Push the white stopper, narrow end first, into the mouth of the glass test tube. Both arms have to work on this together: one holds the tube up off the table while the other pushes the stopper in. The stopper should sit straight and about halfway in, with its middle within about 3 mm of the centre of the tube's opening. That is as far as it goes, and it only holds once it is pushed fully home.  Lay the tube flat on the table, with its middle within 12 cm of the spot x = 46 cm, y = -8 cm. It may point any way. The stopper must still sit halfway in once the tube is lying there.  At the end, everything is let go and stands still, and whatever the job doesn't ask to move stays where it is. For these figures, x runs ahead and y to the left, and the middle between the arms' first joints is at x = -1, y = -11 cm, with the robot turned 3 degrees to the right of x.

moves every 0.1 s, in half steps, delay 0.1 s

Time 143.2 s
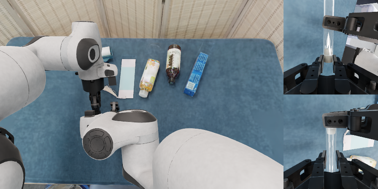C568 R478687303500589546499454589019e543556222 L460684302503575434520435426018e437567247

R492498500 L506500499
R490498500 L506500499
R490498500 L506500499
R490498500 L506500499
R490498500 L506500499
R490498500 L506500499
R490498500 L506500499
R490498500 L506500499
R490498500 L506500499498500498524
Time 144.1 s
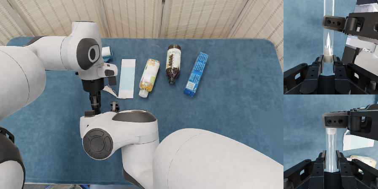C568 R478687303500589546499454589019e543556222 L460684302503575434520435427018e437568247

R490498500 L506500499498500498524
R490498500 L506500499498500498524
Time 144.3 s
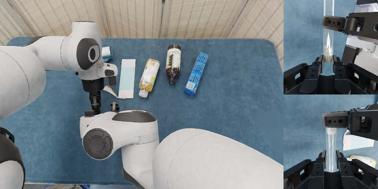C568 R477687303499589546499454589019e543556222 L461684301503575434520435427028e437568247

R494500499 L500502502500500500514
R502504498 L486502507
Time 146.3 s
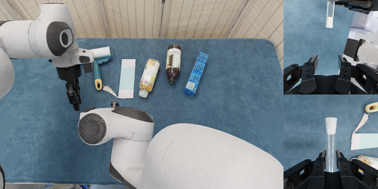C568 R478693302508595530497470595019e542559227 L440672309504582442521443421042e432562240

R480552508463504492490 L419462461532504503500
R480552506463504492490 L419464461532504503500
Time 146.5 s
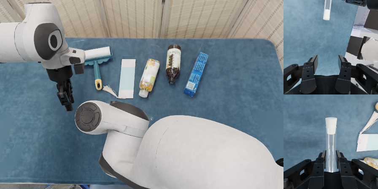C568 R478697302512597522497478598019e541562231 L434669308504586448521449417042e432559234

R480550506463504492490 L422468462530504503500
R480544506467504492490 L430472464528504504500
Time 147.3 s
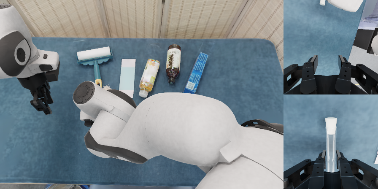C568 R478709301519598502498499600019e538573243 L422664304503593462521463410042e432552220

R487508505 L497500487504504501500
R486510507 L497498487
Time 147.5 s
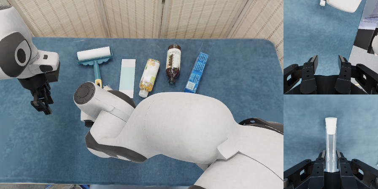C568 R478710301519598501498499600019e538573244 L422665304503593463521463409042e432552220

R486512509 L496496489
R486514509 L495496493
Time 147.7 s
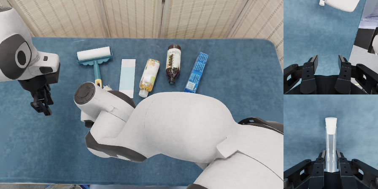C568 R478711301519598500498500600019e538574245 L421664303502593463520464409042e432552219

R485512511 L497498497
R485508511
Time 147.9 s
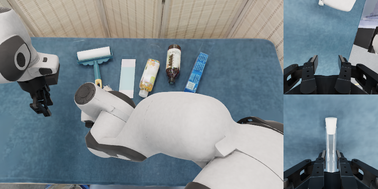C568 R478712301519598500498501600019e538574245 L421664302502593464520465409042e433551218

R487504513
R487502513 L500504502
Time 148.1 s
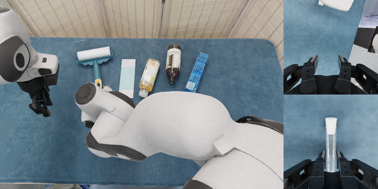C568 R478713300519598499499501600019e538575245 L421664302502593464520465409042e433551217

R487500513 L500504502
R487500513 L501502504
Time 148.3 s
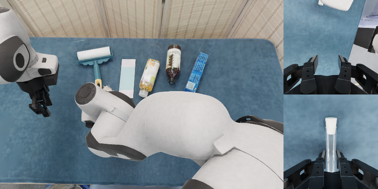C568 R477713301518598500499501600019e538575245 L421664302502593464520465409042e433551217

R490500510 L501502504
R492500506 L501502504
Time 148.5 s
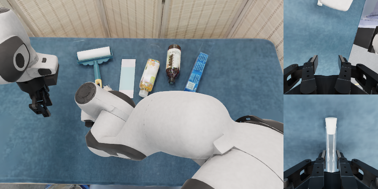C568 R477712302518598500499500600019e537575246 L421664302502593464520465409042e433551217

R495502503 L501502504
L501502504
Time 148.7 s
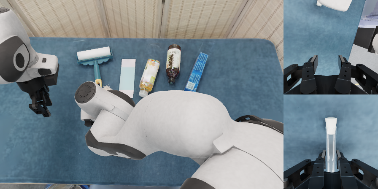C568 R476713302517599500499500600019e537575246 L421664302502593464520465409042e433551217

L501502504
L501502504
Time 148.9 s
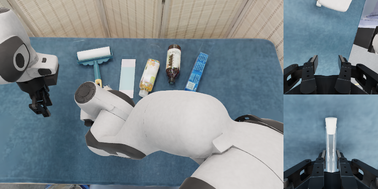C568 R476713302517598501499499600019e537575246 L421664302502593464520465409042e433551217

L501502504
L501502504
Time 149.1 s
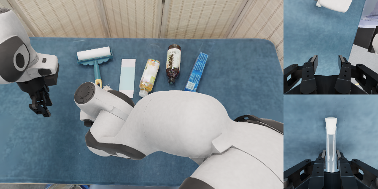C568 R476713302517598501499499600019e537575246 L421664302502593464520464409042e433551218

L501500504
L501500504
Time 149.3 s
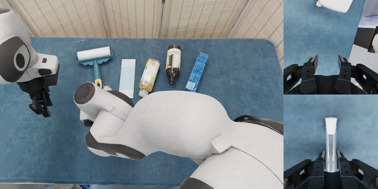C568 R476713302518598501499499600019e537575246 L421664302502593464520464409042e433551218

hold
hold
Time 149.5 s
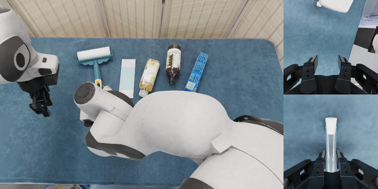C568 R476713302518598501499499600019e537575246 L421664302502593464520464409042e433551218

hold
hold
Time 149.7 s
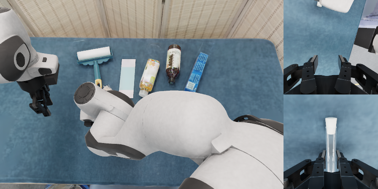C568 R476713302518598501499499600019e537575246 L421664303502593464520464409042e433551218

hold
R500496500500500500536
R500494500500500500536
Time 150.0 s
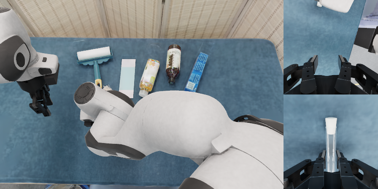C568 R476713302518598501499499600019e537575246 L421664303502593464520464409042e433551218

R500486500500500500536
R502480500500500500525
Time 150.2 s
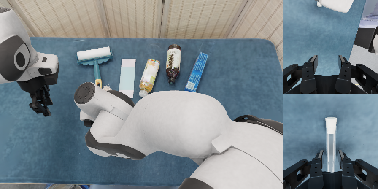C568 R476713302517598501499499600041e537575246 L421664303502593464520464409042e433551218

R502458498500500500514
R503438497
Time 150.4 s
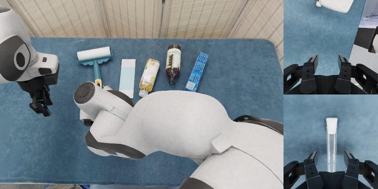C568 R476712303517598501499499600055e537575246 L421664303502593464520464409042e433551218

R504402493
R507372489
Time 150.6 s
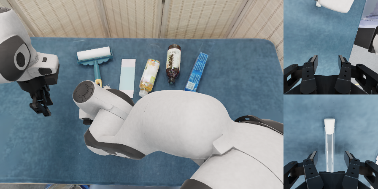C568 R475709304517598503499497600055e537574244 L421664303502593464520464409042e433551218

R510352484
R514344483494498501500
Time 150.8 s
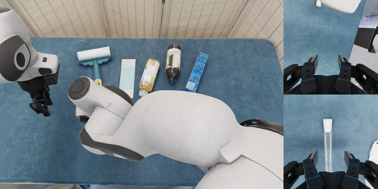C568 R474700305518598503500497600055e539570241 L421664303502593464520464409042e433551218

R517386479494498501500
R517430477494498501500
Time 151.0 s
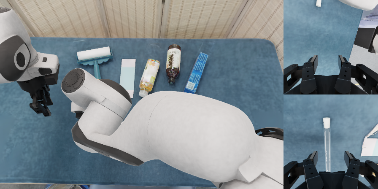C568 R474689305518598504500496600055e540566237 L421664303502593464520464409042e433551218

R516470475492498500500
R515494471490498500500
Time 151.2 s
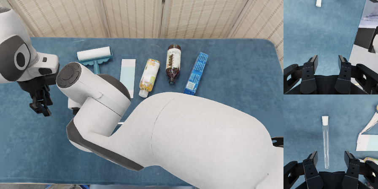C568 R474686306518598505500494600055e541564235 L421664303502593464520464409042e433551218

R515498471489498502500
R512498472489498502500
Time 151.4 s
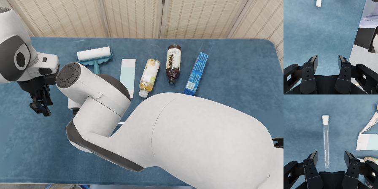C568 R475686305518598504499496600055e541564235 L421664303502593464520464409042e433551218

R511494480491498502500
R509490488
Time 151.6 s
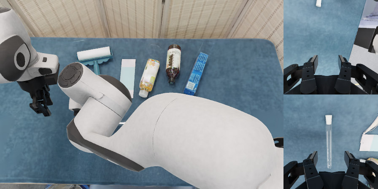C568 R475687303518598501499499600055e542564235 L421664303502593464520464409042e433551218

R506488493
R503488495
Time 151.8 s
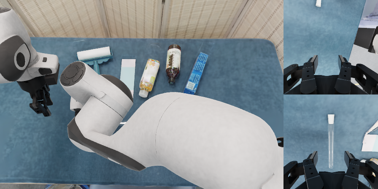C568 R476687303517599500499500600055e542564234 L421664303502593464520464409042e433551218

R501492496
R500496498
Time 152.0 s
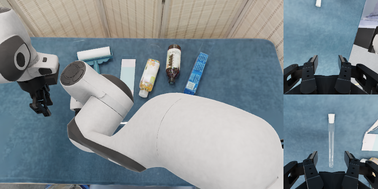C568 R476686302517599500499500600055e542563234 L421664303502593464520464409042e433551218

hold
hold
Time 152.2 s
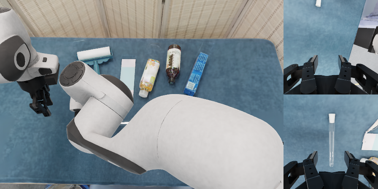C568 R476685302517598501498500600055e542563233 L421664303502593464520464409042e433551218

R500504502
R500504502
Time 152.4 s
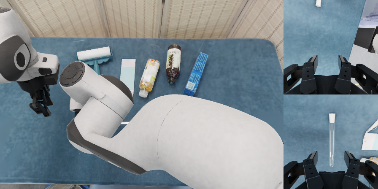C568 R476685302517598501498500600055e542563233 L421664303502593464520464409042e433551218

R500504502
R500502502
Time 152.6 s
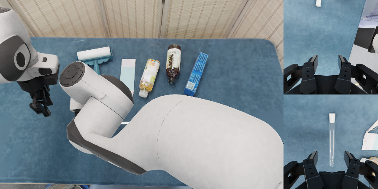C568 R476685302517598501498500600055e542563233 L421664303502593464520464409042e433551218

R499502504
R499502504
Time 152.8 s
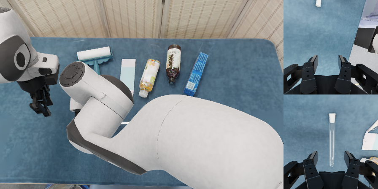C568 R476685302517598501498500600055e542563233 L421664303502593464520464409042e433551218

R499502504
R497502503
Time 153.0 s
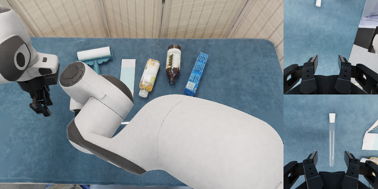C568 R476685302517598501498500600055e542563233 L421664303502593464520464409042e433551218

R498502502
R498502502
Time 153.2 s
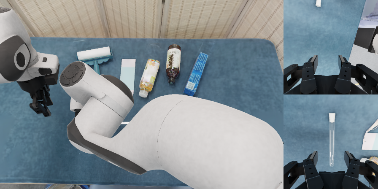C568 R476685302518598501499500600055e542563233 L421664303502593464520464409042e433551218

R496502501
R496502501
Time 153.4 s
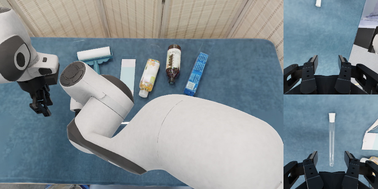C568 R476685302518598501499500600055e542563233 L421664303502593464520464409042e433551218

R496502501
R496502501
R496502501
R496502501
R496502501
done
